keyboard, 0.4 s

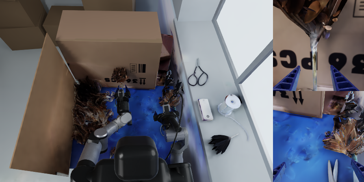R 172 1118 474, -14 57 81, 98 -3 20, 103. L -125 1164 700, -7 -1 100, 100 -1 7, 50. Camera 1312, -1 87 49, 100 1 0

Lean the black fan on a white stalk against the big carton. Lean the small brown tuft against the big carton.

R> a6 r17 w11 q1 j3 L> d1 f1 s15
